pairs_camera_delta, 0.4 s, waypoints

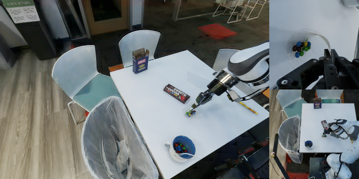R 320 90 694, -58 71 39, -69 -17 -71, 8. Camera 672, 2 -65 -76

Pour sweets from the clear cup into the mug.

position x=-9 y=+3 z=-5 rotation rx=+3.0 ry=+4.0 rz=-3.4 grip=-1
